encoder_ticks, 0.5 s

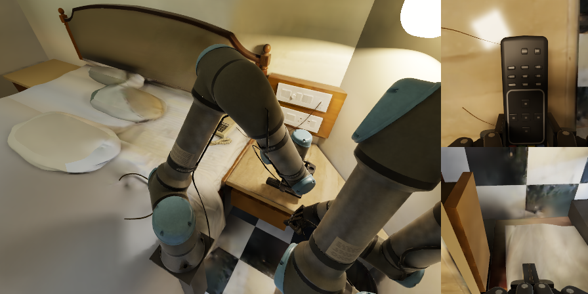R joints 75 -73 155 -162 -57 73, 302 -44 228, -2 54 -84, -100 1 3, 0. L joints 49 -61 119 -148 -88 51, 477 19 225, 0 0 -100, -100 4 0, 42. Camera -206 -9 1044, 65 35 -68, 47 -88 0
2903,1217,3809,207,1399,2883,0,2608,1351,3404,369,1043,2627,42

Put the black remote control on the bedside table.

2903,1217,3809,207,1399,2883,0,2608,1377,3405,342,1043,2627,2
